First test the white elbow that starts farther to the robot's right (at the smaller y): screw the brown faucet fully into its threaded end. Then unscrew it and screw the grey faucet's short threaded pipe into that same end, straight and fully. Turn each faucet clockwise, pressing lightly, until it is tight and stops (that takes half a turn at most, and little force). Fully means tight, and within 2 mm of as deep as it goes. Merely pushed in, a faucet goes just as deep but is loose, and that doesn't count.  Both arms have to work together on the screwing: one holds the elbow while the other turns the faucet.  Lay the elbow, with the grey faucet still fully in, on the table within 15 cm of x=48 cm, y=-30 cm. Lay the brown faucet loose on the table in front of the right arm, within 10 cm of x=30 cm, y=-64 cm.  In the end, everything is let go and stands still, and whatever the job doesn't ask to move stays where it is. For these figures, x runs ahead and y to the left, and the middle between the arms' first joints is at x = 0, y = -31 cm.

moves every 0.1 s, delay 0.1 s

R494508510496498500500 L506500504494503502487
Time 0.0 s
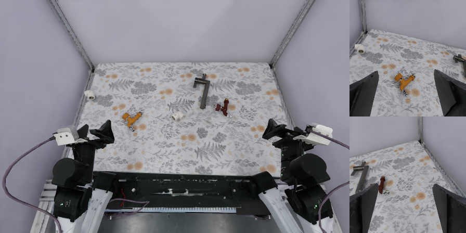C561 R595637317528498596595513472085 L431640319493492599597477505084

R487516521493497501500 L513501508489505505487
R476531539486494502500 L524501517480509510490
R468540554481492504500 L531498522474512513500
R462544563480491507500 L528499527471509517500
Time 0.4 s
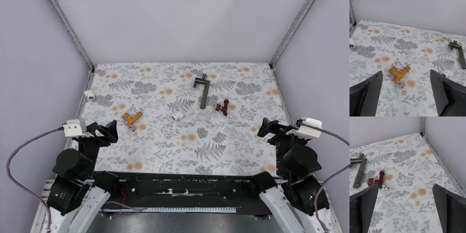C561 R591646325526512596596507473085 L440641323508510599598484494073

R458542566481491509500 L529503531470510518500
R457540566483492512500 L539509532469516518500
R456537566484493513500 L546513532469520517500
R456531567485495515500 L552517531469522517500
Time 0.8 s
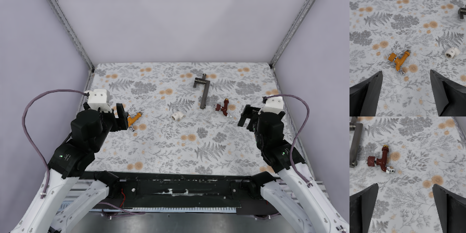C561 R580669343518545588598502480085 L449644335510545589599500489073

R456522570488496516500 L555521530469523516500
R458518569490498516500 L556526529469524516500
R460517566492499515500 L556531527469524516500
R466516556493500513500 L556535523470524516500
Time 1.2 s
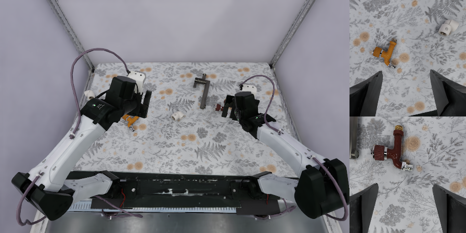C561 R567686363510568572598506481085 L469657350515578560592511463073

R471516548494501511500 L556540520469524516500
R480511534498502509500 L554548514468524517500
R486506526501502508500 L551554510467523517500
R492498518503502506500 L544555502469522517500
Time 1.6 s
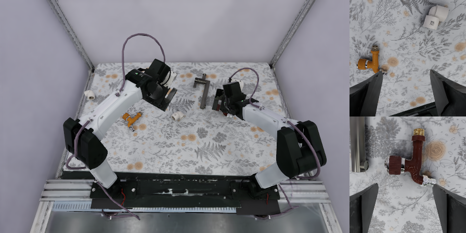C561 R562694370507575566598508480085 L485671359511593534582511443073

R494490516505501505500 L537553496470520516500
R495485516506501504500 L526544489473517514500
R496483516507501504500 L518536487476514513500
R496483516507502504500 L508525484481510510500
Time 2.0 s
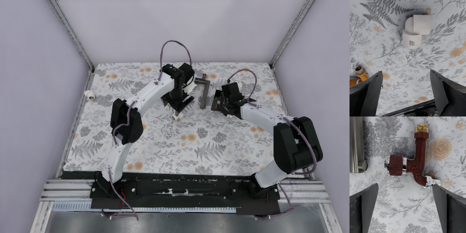C561 R561696370506576565598510480085 L499692363500600507568505427073

R496484515507502504500 L501517482484507508500
R497485514506501503500 L496505482488505506500
R498490509504501502500 L496496486493503503500
R499495504 L497492490495502501500
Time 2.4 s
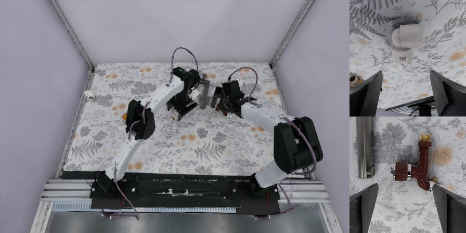C561 R560692374504572569597514480085 L499697361495600498565502424073

L498492490496502501500
L498492490496502501500
L499492492497501500500
L500494493
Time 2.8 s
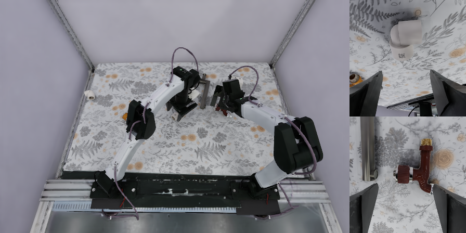C561 R560692374504572569597514479085 L499695360494600497565501424073

L499497495
R500501498 L500498497
R501501498
hold
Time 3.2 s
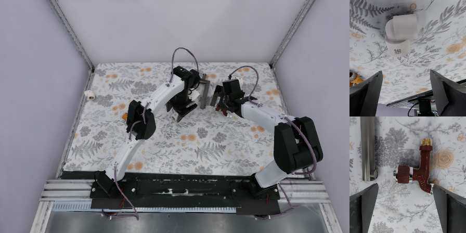C561 R560692374504572569597514479085 L498695358494600494565500424073

R500501499
R500501499
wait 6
R505507508500502499500 L508500511504499497500
R508513518500505499500 L515501521507497494500
R508527518500505499500 L523507532510494491500
R507534517501505500500 L524518534510492491500
R505527511503503500500 L516526524504492495500
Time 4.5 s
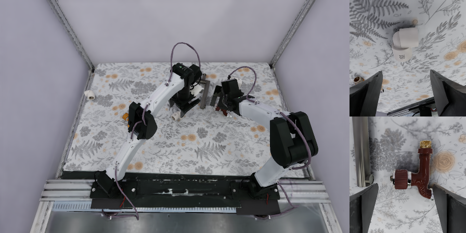C561 R561699378506574567596513477085 L505693366503600505566502425073

R504521506504503500500 L504532508498494500500
R504518502503502500500 L499530502496495502500
R505518501502502500500 L494528497494496504500
R505518500 L494519497495496503500
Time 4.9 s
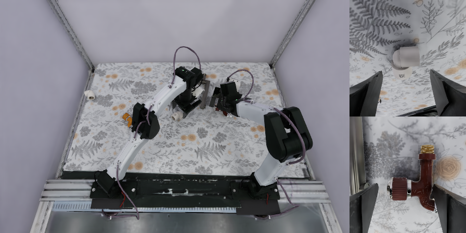C561 R561702379506572569596514477085 L505701365500600501567501426073

R505517499 L496514500497496502500
R505514498 L495517499497496502500
R505511497 L495520499497496502500
R505510497 L495522499497497502500
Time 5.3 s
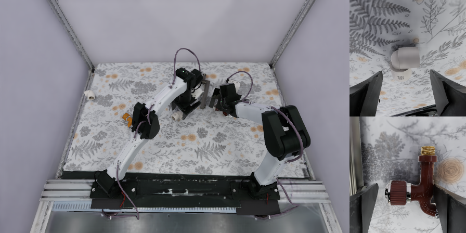C561 R561704380506572569596515477085 L504704364498600498568500426073

R505510496 L497514502500497500500
R505510496 L499509505502497498500
R505509496 L499505505502497498500
R504505498 L501496507503497497500
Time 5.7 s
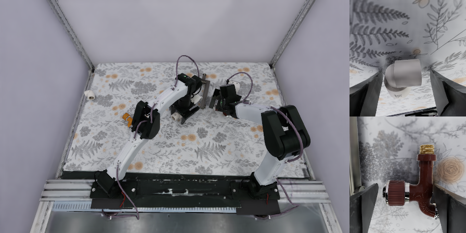C561 R561706379506572569596514476085 L503711362495600494568499426073

R502501500 L502490509504497497500
L501490507503497497500
L501490507503497497500
L501490508503497497500
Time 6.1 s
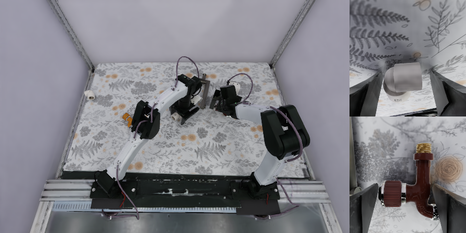C561 R562707379507572569596514475085 L503711362495600495568499427073

L501491507503497497500
L501491507503497497500
L501492505503498498500
L501495502
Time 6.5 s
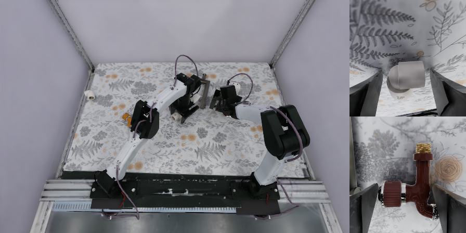C561 R562707379507572569596514475085 L503708364498600498570500429073

hold
L500504498
L499505497
L499505497
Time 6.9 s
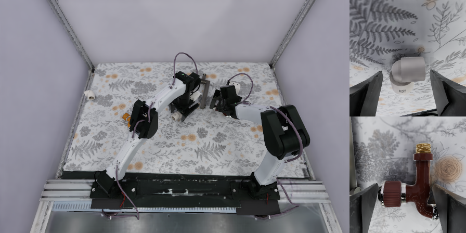C561 R562707379507572569596514475085 L503708365499600499570500429073

L499505497
L499505498
L499505498
L498505498
L498505498
L499505499
L500504499
L500503500
L500503501
